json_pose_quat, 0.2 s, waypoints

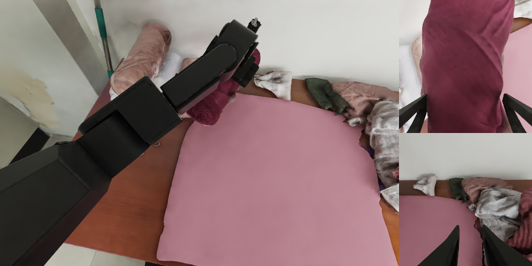R 415 -519 268, 87 -11 -48, -13 -99 -1, 29. L 650 -60 217, 52 -4 -85, -51 -82 -27, 95. Base. Camera 219 26 579, 51 0 -86, 0 -100 1
{"right": {"position": [0.415, -0.519, 0.268], "rotation": [0.030, 0.858, -0.059, 0.510], "gripper": 0.029}, "left": {"position": [0.650, -0.060, 0.217], "rotation": [0.064, -0.916, 0.294, -0.265], "gripper": 0.095}, "base": [0.000, 0.000, 0.000]}

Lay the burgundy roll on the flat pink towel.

{"right": {"gripper": 0.030}, "left": {"position": [0.631, -0.074, 0.213], "rotation": [0.055, -0.901, 0.335, -0.270], "gripper": 0.056}}
